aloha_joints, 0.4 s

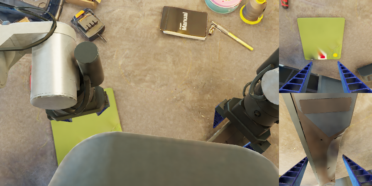R joints -34 -47 34 -90 -70 89 -16, 280 -216 32, -20 19 -96, -68 -74 0, 83. L joints -65 58 -64 -123 76 87 -9, 273 139 148, 0 0 -100, 34 -94 0, 61. Camera 113 -5 902, 29 3 -96, 11 -99 0
[-1.138, 1.017, -1.111, -2.140, 1.319, 1.525, -0.159, 0.59, -0.587, -0.822, 0.602, -1.564, -1.225, 1.555, -0.273, 0.81]

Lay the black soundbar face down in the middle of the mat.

[-1.138, 1.017, -1.111, -2.140, 1.319, 1.525, -0.159, 0.60, -0.585, -0.805, 0.618, -1.531, -1.211, 1.531, -0.286, 0.72]
